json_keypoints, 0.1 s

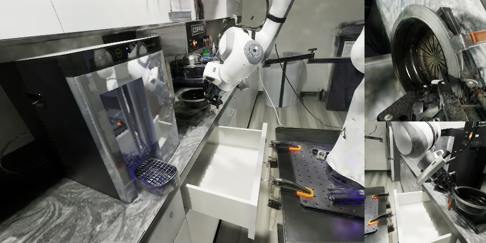R 496 -221 318, 59 -50 -63, -48 40 -78, 15. Camera 278 533 626, 38 -80 -46, -92 -36 -14
{"arm": {"points": [424.9, -160.4, 393.1, 504.7, -227.7, 331.3, 487.7, -213.6, 304.0]}}

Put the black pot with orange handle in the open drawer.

{"arm": {"points": [425.0, -160.0, 393.6, 501.3, -226.0, 327.9, 491.9, -218.0, 312.0]}}
